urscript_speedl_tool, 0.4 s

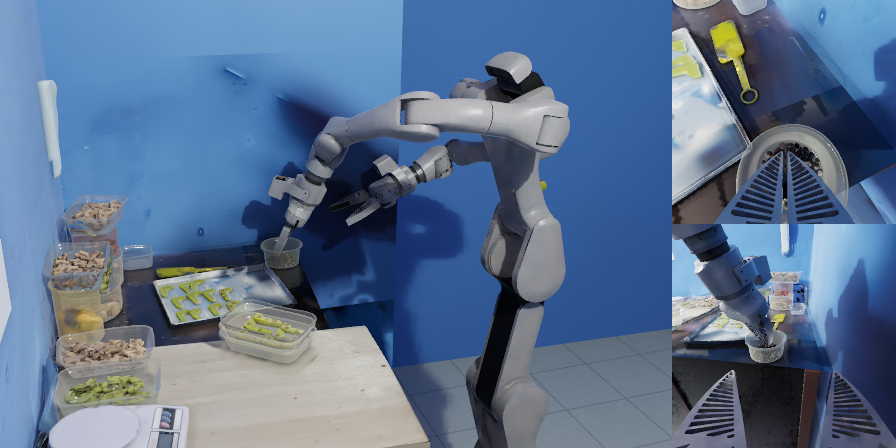R 15 702 2005, -86 38 -33, -35 1 94, 119. L -164 770 1885, -43 90 9, 19 0 98, 2. Camera 803, 0 34 94, 100 0 0

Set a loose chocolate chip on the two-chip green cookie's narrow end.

speedl(in_tool([0.000, 0.000, 0.000, 0.00, 0.00, 0.00]), a=5) # right
rq_move(2) # right
speedl(in_tool([0.002, 0.000, -0.055, 0.00, -0.01, 0.00]), a=5) # left
rq_move(253) # left
